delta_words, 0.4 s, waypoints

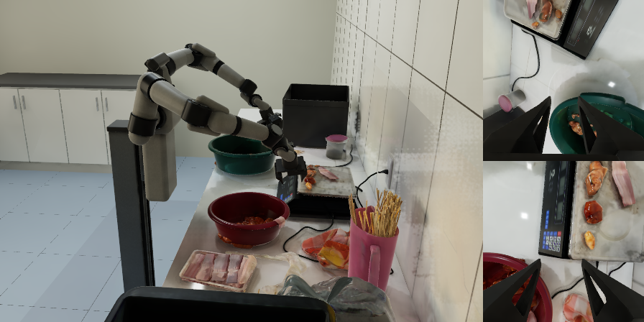R 189 691 1681, 15 89 44, 99 -14 -4, 68. L 155 638 2075, 39 92 -5, -89 36 -29, 44. Camera 847, 0 34 94, 100 0 0

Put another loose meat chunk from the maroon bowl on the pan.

R left 91 down 17 near 58 tipnear 4 cw 12 tipleft 5 open 9 L right 0 open 1
